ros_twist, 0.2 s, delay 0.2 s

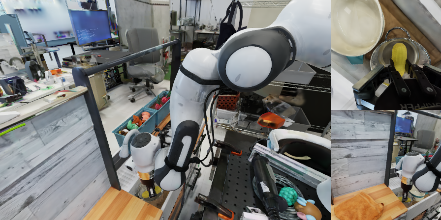R 576 76 -59, 0 -11 -99, -71 70 -8, 30. Camera 306 434 644, 41 -75 -52, -88 -48 0

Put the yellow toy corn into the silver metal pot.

twist: {linear: {x: -0.001, y: 0.002, z: 0.000}, angular: {x: 0.00, y: 0.00, z: 0.00}}
gripper: {position: 0.044}
